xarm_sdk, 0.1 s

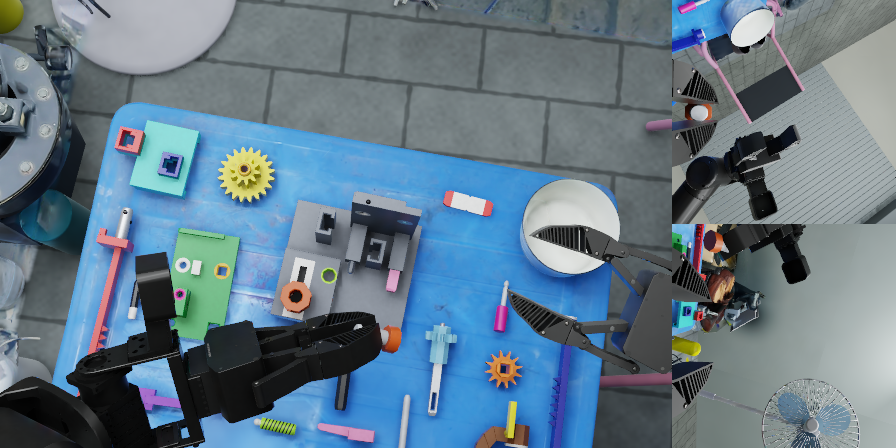R 302 -166 302, 37 93 -1, 89 -36 28, 50. L 244 -26 256, 28 -96 -8, -54 -22 81, 14. Camera 172 0 1089, 21 0 -98, 1 -100 0
right.set_servo_cartesian([302.1, -165.5, 301.5, 92.4, -74.0, 155.7])
right.set_gripper_position(451)
left.set_servo_cartesian([243.7, -25.7, 255.9, 95.4, -35.1, 13.3])
left.set_gripper_position(126)

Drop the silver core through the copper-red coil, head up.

right.set_servo_cartesian([253.4, -150.1, 314.3, 69.8, -66.5, 183.5])
right.set_gripper_position(445)
left.set_servo_cartesian([255.9, -38.8, 296.7, 82.4, -26.5, 17.0])
left.set_gripper_position(0)
